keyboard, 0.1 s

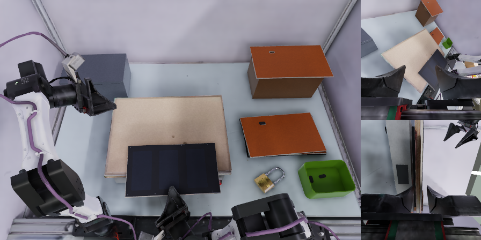R -41 814 253, -54 0 84, -1 -100 0, 37. L -232 637 476, 80 37 48, 60 -48 -64, 86. Camera 937, -1 84 54, 100 2 0

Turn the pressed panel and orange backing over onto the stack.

-
